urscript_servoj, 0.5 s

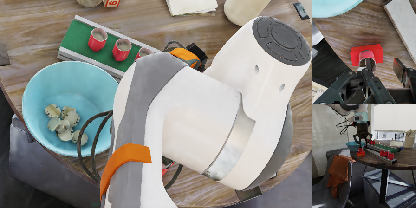R joints 1 4 -29 -109 1 114 120, 511 -276 67, 0 -1 -100, 53 -85 1, 42. Camera 298 0 711, 40 -34 -85, -14 -94 31
servoj([0.0118, 0.0779, -0.5116, -1.9024, 0.0134, 1.9815, 2.0974])
rq_move(135)

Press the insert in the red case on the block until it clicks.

servoj([0.0131, 0.0663, -0.5143, -1.8579, 0.0095, 1.9253, 2.0966])
rq_move(133)
